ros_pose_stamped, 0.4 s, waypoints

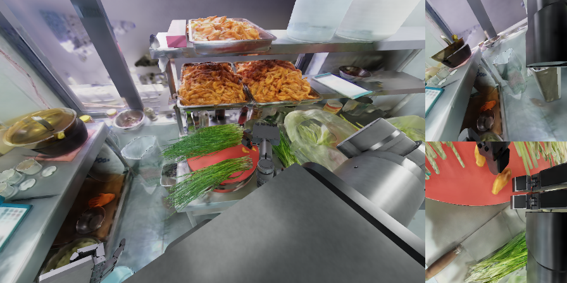R 358 -515 146, -3 8 -100, 3 100 8, 32, tips -108 -51 142, -113 -82 144, -92 -102 144, -52 -80 42, -35 -101 41. L 336 389 59, 90 24 -36, 25 -97 -3, 168, tips -105 4 160, -204 186 113, -181 211 113, -46 83 41, -28 103 40. Base. Head -32 48. Camera 27 -31 776, 57 -36 -74, -53 -85 0
right_pose: {position: {x: 0.3577, y: -0.5146, z: 0.1457}, orientation: {x: -0.016, y: -0.999, z: -0.038, w: 0.017}}
right_gripper: {position: 0.0324}
right_thumb: {thumb_x: -0.1079, thumb_y: -0.0510, thumb_z: 0.1425}
right_index: {index_x: -0.1129, index_y: -0.0824, index_z: 0.1436}
right_middle: {middle_x: -0.0918, middle_y: -0.1016, middle_z: 0.1438}
right_ring: {ring_x: -0.0515, ring_y: -0.0801, ring_z: 0.0415}
right_little: {little_x: -0.0348, little_y: -0.1012, little_z: 0.0409}
left_pose: {position: {x: 0.3360, y: 0.3887, z: 0.0592}, orientation: {x: -0.818, y: -0.095, z: -0.561, w: 0.081}}
left_gripper: {position: 0.1680}
left_thumb: {thumb_x: -0.1049, thumb_y: 0.0041, thumb_z: 0.1602}
left_index: {index_x: -0.2038, index_y: 0.1862, index_z: 0.1126}
left_middle: {middle_x: -0.1813, middle_y: 0.2108, middle_z: 0.1132}
left_ring: {ring_x: -0.0463, ring_y: 0.0833, ring_z: 0.0412}
left_little: {little_x: -0.0284, little_y: 0.1033, little_z: 0.0402}
base: {forward: 0.0000, left: 0.0000, turn_left: 0.000}
head: {pan: -0.557, tilt: 0.838}

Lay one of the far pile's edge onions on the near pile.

right_pose: {position: {x: 0.3538, y: -0.5104, z: 0.1932}, orientation: {x: -0.009, y: -0.999, z: -0.031, w: 0.019}}
right_gripper: {position: 0.0311}
right_thumb: {thumb_x: -0.1080, thumb_y: -0.0519, thumb_z: 0.1418}
right_ring: {ring_x: -0.0517, ring_y: -0.0802, ring_z: 0.0412}
right_little: {little_x: -0.0351, little_y: -0.1014, little_z: 0.0401}
left_pose: {position: {x: 0.3358, y: 0.3887, z: 0.0591}, orientation: {x: -0.818, y: -0.094, z: -0.561, w: 0.081}}
left_thumb: {thumb_x: -0.1049, thumb_y: 0.0042, thumb_z: 0.1602}
left_index: {index_x: -0.2034, index_y: 0.1858, index_z: 0.1132}
left_middle: {middle_x: -0.1809, middle_y: 0.2105, middle_z: 0.1137}
left_ring: {ring_x: -0.0464, ring_y: 0.0833, ring_z: 0.0409}
left_little: {little_x: -0.0285, little_y: 0.1034, little_z: 0.0398}
head: {pan: -0.555, tilt: 0.838}
